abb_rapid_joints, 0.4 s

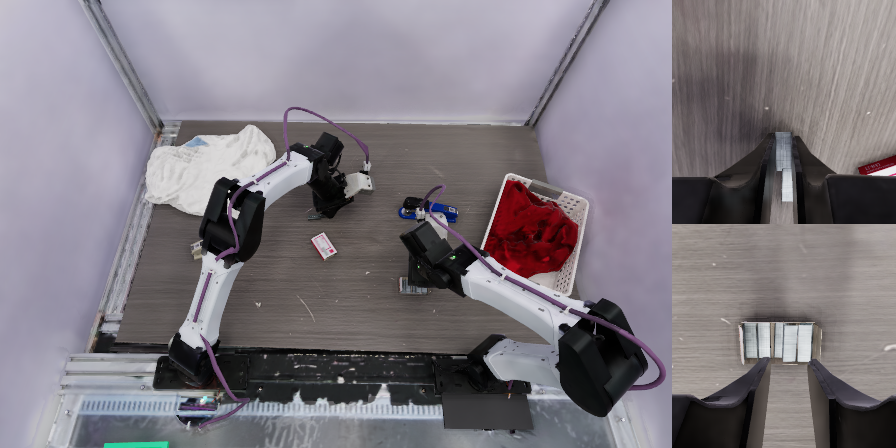R joints 37 69 38 -35 19 34, 212 -186 65, 51 -1 -86, -1 -100 1, 30. L joints -31 136 111 -50 19 50, 416 27 17, 4 -42 -91, -99 -13 1, 11. Camera -166 -1 948, 50 2 -86, 1 -100 -1
T_ROB_R: MoveAbsJ [37.4,68.7,38.0,-34.6,19.4,34.3], vmax, fine, tool0;
T_ROB_R: g_MoveTo 29.6;
T_ROB_L: MoveAbsJ [-30.6,136.1,111.2,-49.7,19.4,50.0], vmax, fine, tool0;
T_ROB_L: g_MoveTo 11.4;

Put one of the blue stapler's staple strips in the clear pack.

T_ROB_R: MoveAbsJ [22.7,64.1,34.8,-21.8,-0.8,40.0], vmax, fine, tool0;
T_ROB_R: g_MoveTo 30.4;
T_ROB_L: MoveAbsJ [-30.5,138.1,121.0,-58.3,22.5,45.1], vmax, fine, tool0;
T_ROB_L: g_MoveTo 8.7;
